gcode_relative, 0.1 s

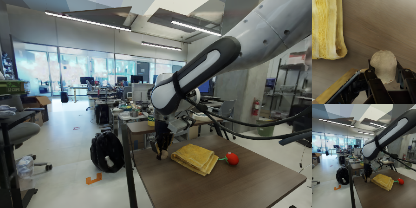R 709 283 49, -1 1 -100, -45 89 1, 32. Camera 263 511 367, 90 -39 -18, -39 -92 3

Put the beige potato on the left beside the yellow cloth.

G91 G1 X-0.1 Y0.0 Z-6.9 A0.0 B0.0 C0.0 S0.0
